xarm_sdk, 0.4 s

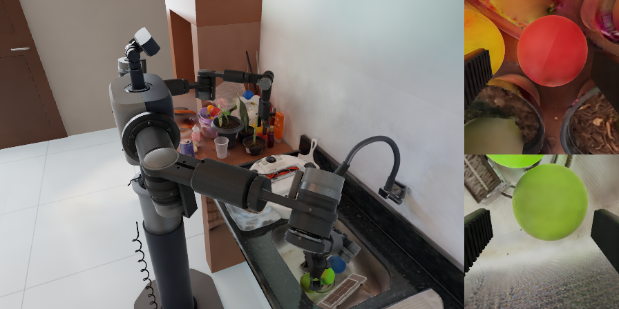R 433 -497 -82, 12 19 -97, -32 -92 -22, 72. L 645 324 49, 1 13 -99, -8 -99 -13, 72. Camera -67 -994 902, 31 77 -56, 93 -37 0
right.set_servo_cartesian([433.3, -497.5, -81.8, -167.3, -2.7, -19.9])
right.set_gripper_position(820)
left.set_servo_cartesian([644.7, 324.4, 48.7, -172.6, -0.2, -4.4])
left.set_gripper_position(822)

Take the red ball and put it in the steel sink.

right.set_servo_cartesian([433.5, -497.4, -81.7, -167.3, -2.7, -19.9])
right.set_gripper_position(849)
left.set_servo_cartesian([644.4, 320.5, 38.8, -172.6, -0.1, -4.0])
left.set_gripper_position(846)
